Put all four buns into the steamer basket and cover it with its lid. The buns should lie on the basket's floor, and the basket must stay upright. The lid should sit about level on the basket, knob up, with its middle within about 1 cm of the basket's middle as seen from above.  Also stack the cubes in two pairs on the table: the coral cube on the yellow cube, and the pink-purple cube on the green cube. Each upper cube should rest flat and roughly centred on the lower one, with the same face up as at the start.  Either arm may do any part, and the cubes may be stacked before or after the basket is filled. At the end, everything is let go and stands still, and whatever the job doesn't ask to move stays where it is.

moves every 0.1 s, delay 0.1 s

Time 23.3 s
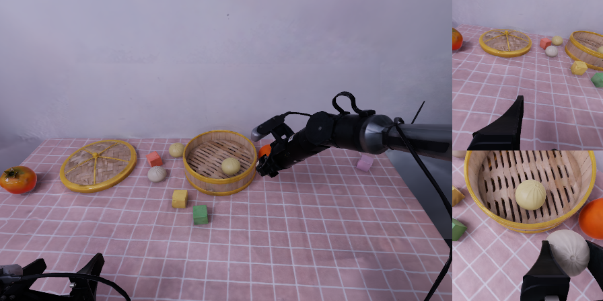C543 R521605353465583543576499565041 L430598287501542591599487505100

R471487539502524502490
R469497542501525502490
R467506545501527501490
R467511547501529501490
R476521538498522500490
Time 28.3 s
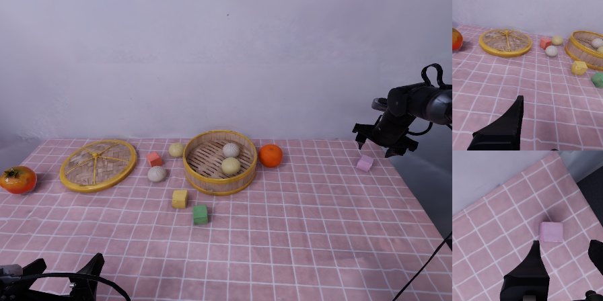C543 R602607368524591534583498445061 L430598287501542591599487505100

R496508497
R497508497
R497507498
R497505499
R499502499
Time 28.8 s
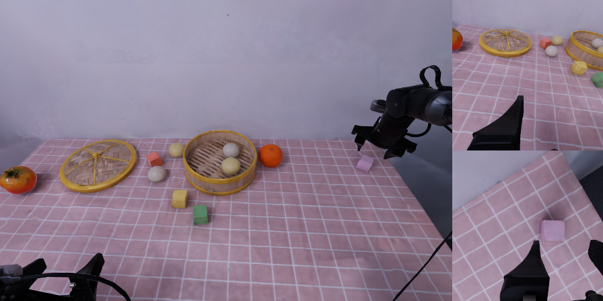C543 R602608368523591533584498445061 L430598287501542591599487505100

hold
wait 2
R503514504500502500500
R507527509500503500500
R510536512501504500500
R512537514501504500500
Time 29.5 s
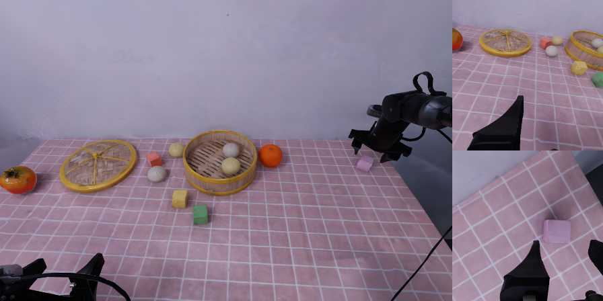C543 R602612368523592532584498445061 L430598287501542591599487505100

R512527513502503499500
R511519511502502499500
R509506509503502499500
R507498508503501499500
R506495506503501499500
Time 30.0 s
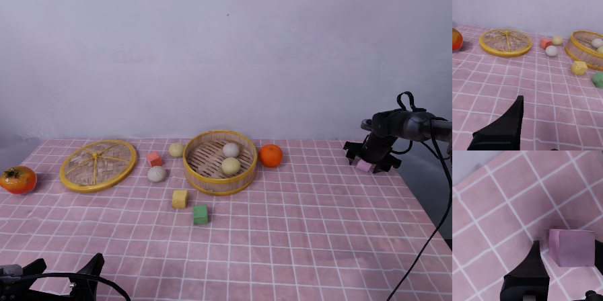C543 R604626371523593530582498443061 L430598287501542591599487505100

R505494506503501499500
R505495505
R505495505
R505496504
R503497503
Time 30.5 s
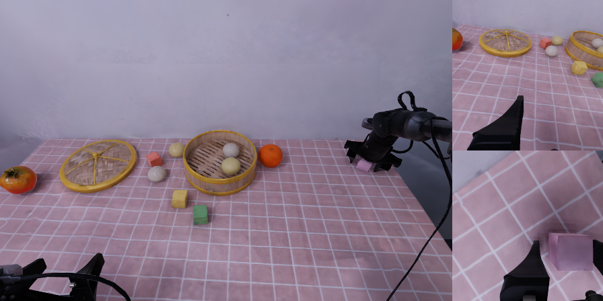C543 R605625372524592531582499442061 L430598287501542591599487505100

R501499501
hold
hold
hold
R500500500500500500460
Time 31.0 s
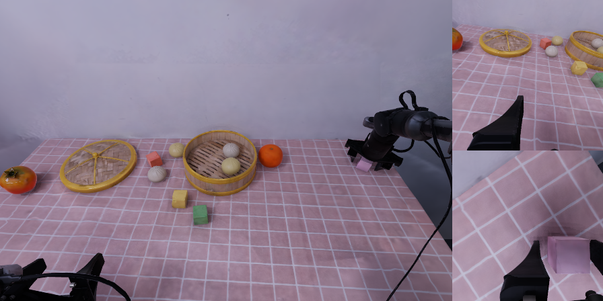C543 R605625372524592532581499442061 L430598287501542591599487505100

R500500500500500500460
R500500500500500500460
R500500500500500500473
R492487497500500500474
R484475493500500500474
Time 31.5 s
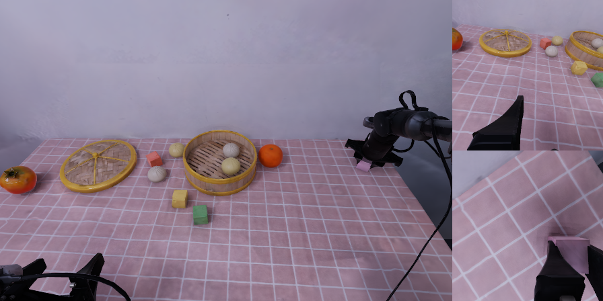C543 R605625372524592532581499442027 L430598287501542591599487505100

R465462484499497500474
R447454475499493500490
R431462468498489500490
R424473464498486500490
R421486462498485500490
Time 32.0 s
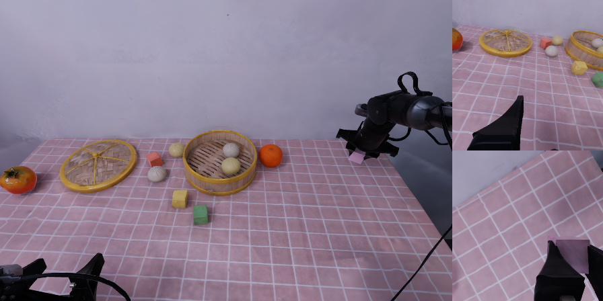C543 R592611368522591535584500446027 L430598287501542591599487505100

R421494461498484500490
R421498461498484500490
R420499463499484500490
R420499463500484500490
R421499463500485500490
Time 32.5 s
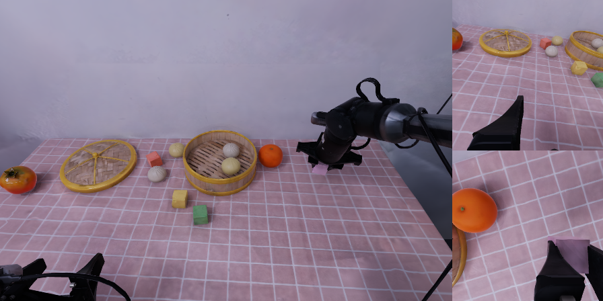C543 R560608353514592536594499467027 L430598287501542591599487505100

R421499463500485500490
R422499462500485500490
R423499461499485499490
R424499461499485499490
R424500462499485499490
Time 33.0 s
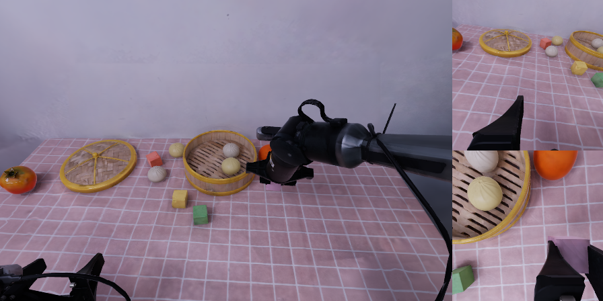C543 R523607338504591540600500491027 L430598287501542591599487505100

R424502462499485498490
R425503462499486498490
R427504462499487498490
R440508468499492498490
R453511473499496498490
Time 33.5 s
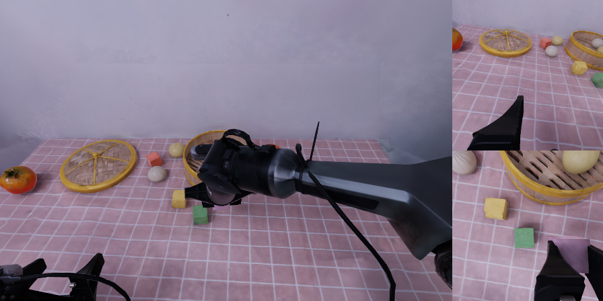C543 R490607324495591541599500512027 L430598287501542591599487505100

R475509483
R492506491
R501502496
R502501498
R502501497
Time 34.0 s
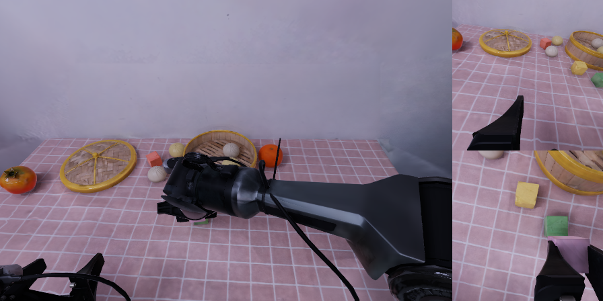C543 R480609319494591540599501515027 L430598287501542591599487505100

R502501497
R502501498
R501501499
hold
hold
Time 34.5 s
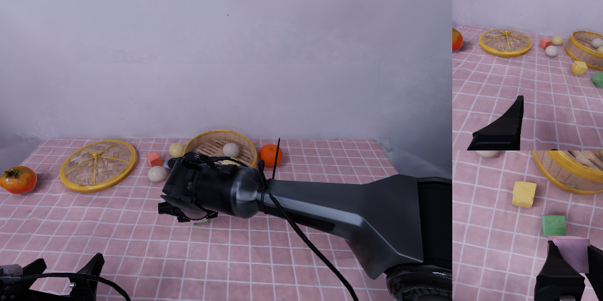C543 R481610319495592540599499514027 L430598287501542591599487505100

hold
R499503511
R498507523499501500490
R498513524
R501518522
R501518512
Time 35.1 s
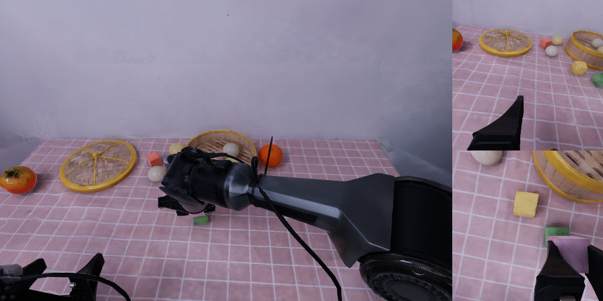C543 R480612324496591540599498513027 L430598287501542591599487505100

R500515505
R498508503
R498504502
R500503501
R501503501
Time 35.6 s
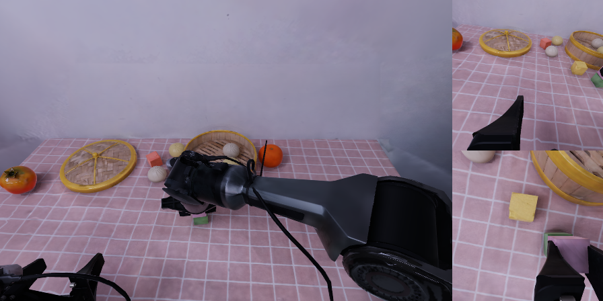C543 R480616326497592540599498513027 L430598287501542591599487505100

R501503501
R501503501
R501502501
hold
hold
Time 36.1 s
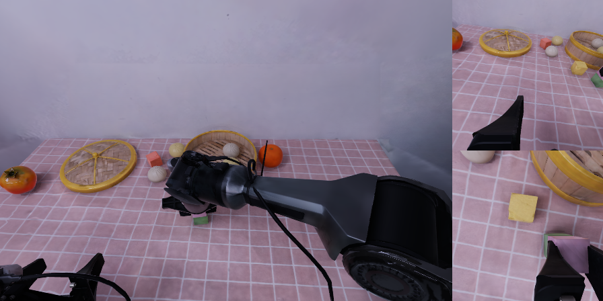C543 R480617326496592539599498513027 L430598287501542591599487505100

hold
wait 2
R500500500500500500524 L501487502496500498500
R500500500500500500524 L501474505491499496500
R501486496500500500520 L502455517485498494492
R501473492 L502443527482496493492
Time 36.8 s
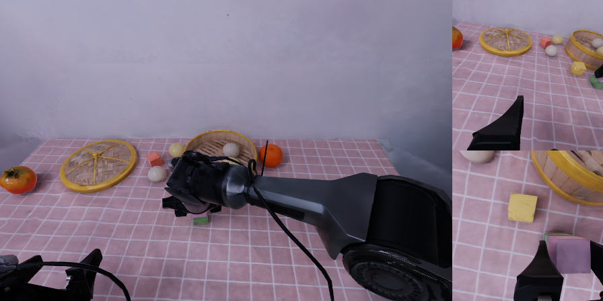C543 R480617326496592539599499513047 L430596288502546589599486506100

R509452485501501500500 L504444543481494493484
R516435480 L505449553480494493488
R533434479503503500505 L507464563480492493484
R548443477504505500505 L507474568480491495489
R565463480504506499508 L509489572481490496487
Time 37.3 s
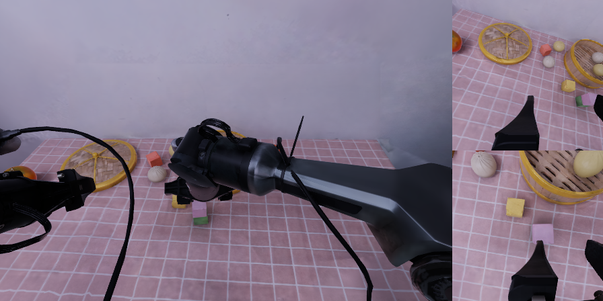C543 R487598321496591541599500510054 L432572308500569572596479520074

R573476485505507499506 L509498573482490497492
R578487490506508499508 L511511572483490498494
R579492494507508500506 L512519571484490499500
R579495494507508501507 L513529567486489500500
R578496494507507501500 L513536564486489501500
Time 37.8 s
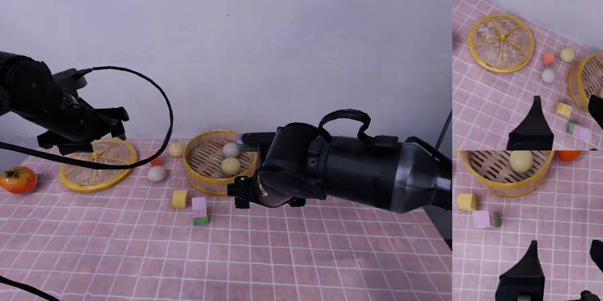C543 R518590314502589545600497501066 L436574340494585552591483538062

R578496495507507500500 L513545559487489502500
R578496495507507500500 L513550554487490502500
R578496494507506499500 L512556547488490503500
R578496493507505499500 L512559541489490503500
R577496494506505499500 L510551530491491503500
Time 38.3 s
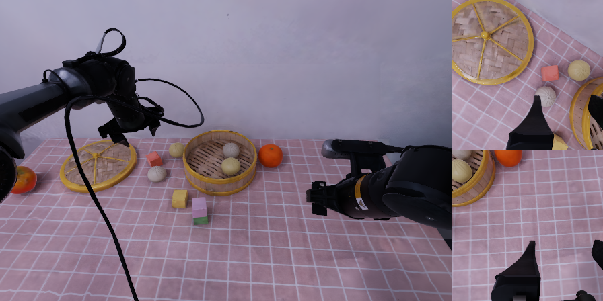C543 R552590311508586551599498488069 L441594364486593535584493553062

R576496493506505499500 L508542521493493503500
R567496493505503499500 L505523511496496502500
R558496494505502499500 L503509505498498502500
R546496496504500499500 L502501501
R538497498503499499500 L502498500
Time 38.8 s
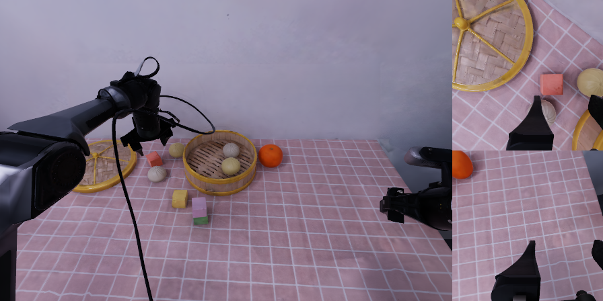C543 R580590307513583554598498480069 L443608371481595526580499559062

R521497500502498499500 L502499499
R509496501502497499500 L502500499
R501497502 L502500499
R500497502
R500497502
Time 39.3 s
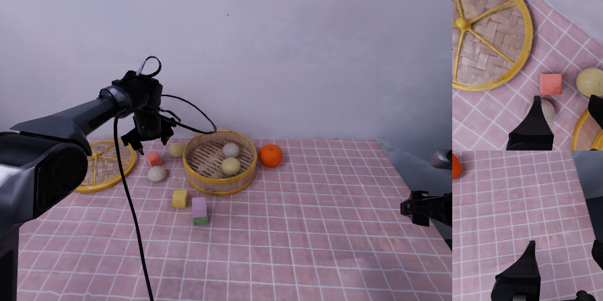C543 R589590306512583555598498481069 L443608371480594526580500560062

R500497501
R500497501
R500498501
hold
hold
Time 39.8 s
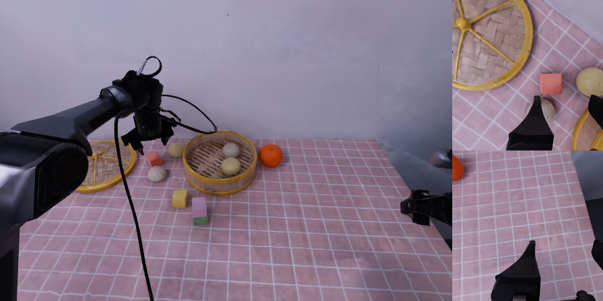C543 R589589307512582556598498482069 L443608371480594526580501560062

L498510502
L496519504500499500500
L493531508501498500500
L491540509501497500500
L491538508
L490532506
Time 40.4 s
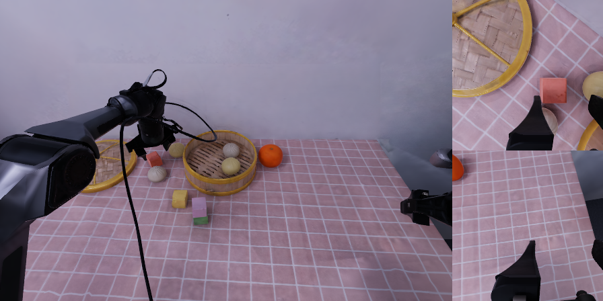C543 R589589307512582556598498482069 L443617373479594526579500561062

L492523505
L493517504
L495511502
L495507501
L496504500
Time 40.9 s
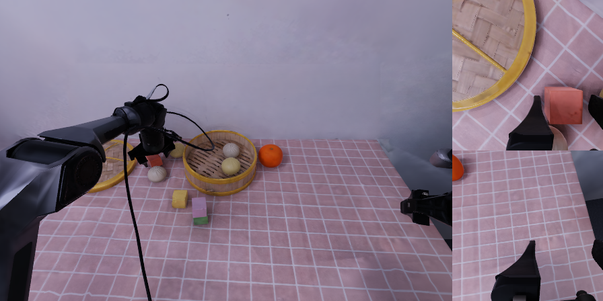C543 R589589307512582556598498482069 L441624375479594526579500561062

L496503500
L496503500
L496503500
L497503499
L498502499
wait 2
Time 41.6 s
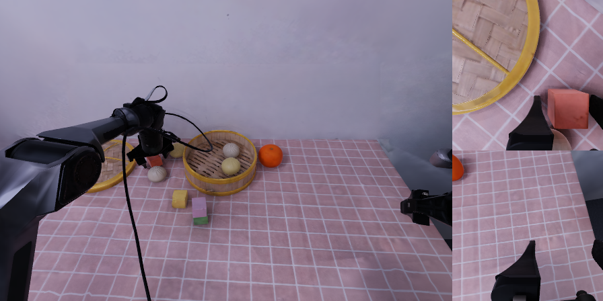C543 R589589307512582556598498482069 L440625375479594526579500562062

hold
L500500500500500500460
L500500500500500500460
L500499500500500500460
L500499500500500500473
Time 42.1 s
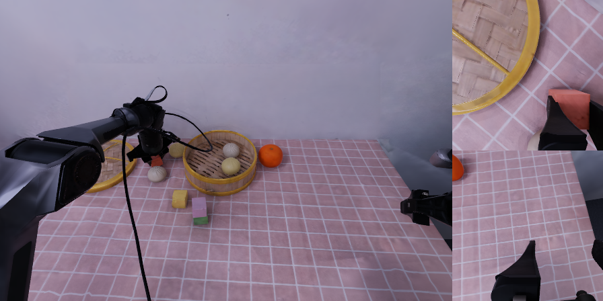C543 R589589307512582556598498482069 L440625375479594526579500562028

L500486500500500500474
L501473500500500500474
L502460498
L504449497
L513454483501506499490
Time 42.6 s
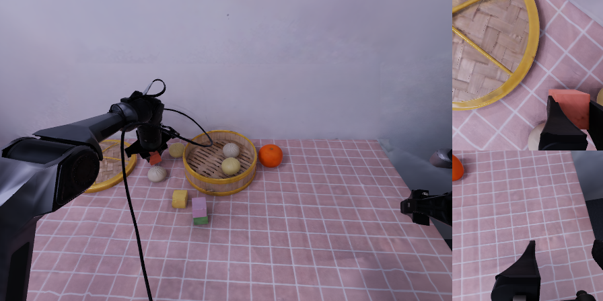C543 R589589307512582556598498482069 L440621375478594526579501562028

L522462470500512499490
L534476453500522499490
L542486443500529499490
L546493438500534498490
L547496438501535498490
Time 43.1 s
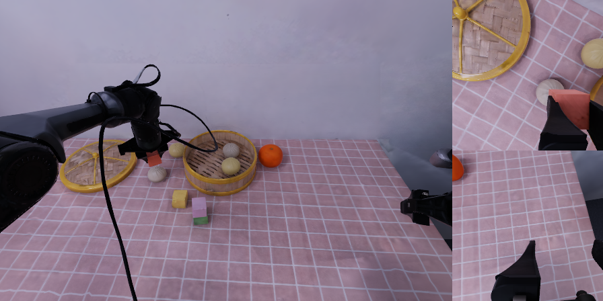C543 R589589307512582556598498482069 L448608358484595528591503542028

L545498440501534498490
L544499441501533498490
L535503454501523498490
L527506466502514498490
L516504482502506498490
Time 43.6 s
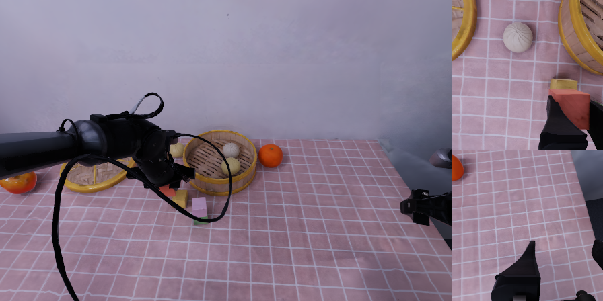C543 R589589307512582556598498482069 L463609334498595531600502501028

L509500492502502499490
L505496499
L504496501
L504496500
L504496500
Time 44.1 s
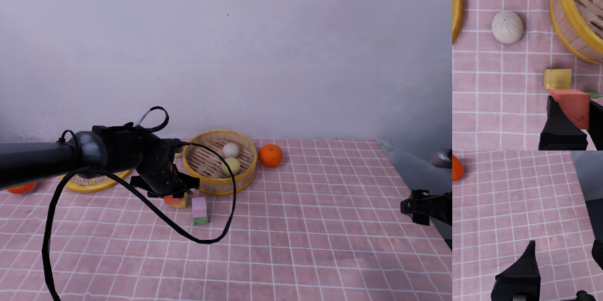C543 R589589307512582556598498482069 L465611331499595532600502498028

L503496500
L502498501
hold
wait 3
L501503511
L501506521500500499490
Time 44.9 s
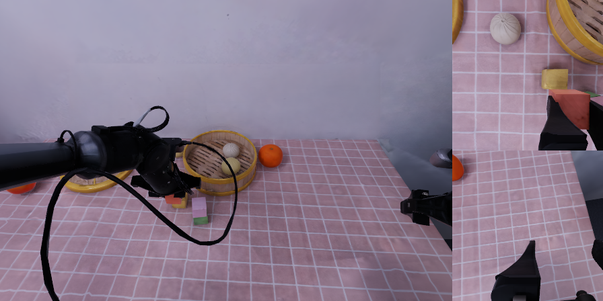C543 R589589307512582556598498482069 L466610331500594533600501498028

L501512523
L500518519
L500519510
L500517505
L499511503
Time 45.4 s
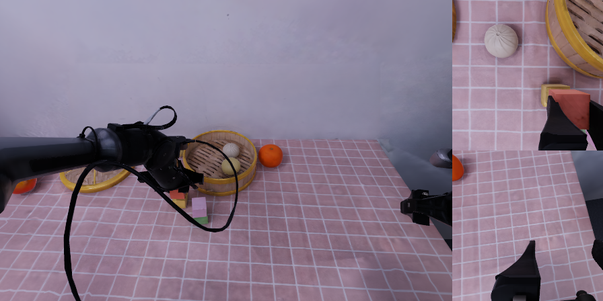C543 R589589307512582556598498482069 L467614337500594534600501497028

L498508501
L497507499
L497507498
L497507498
L497507498
L497506498
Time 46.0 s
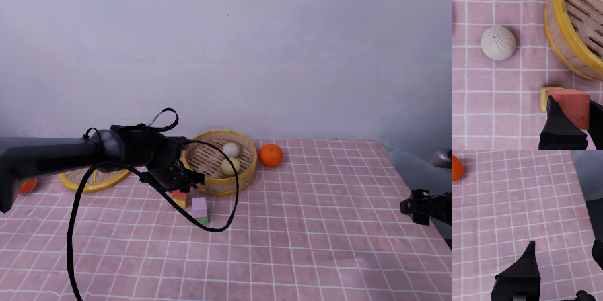C543 R589589307512582556598498482069 L467615338501594534600500497028

L498504499
L499502499
hold
hold
hold
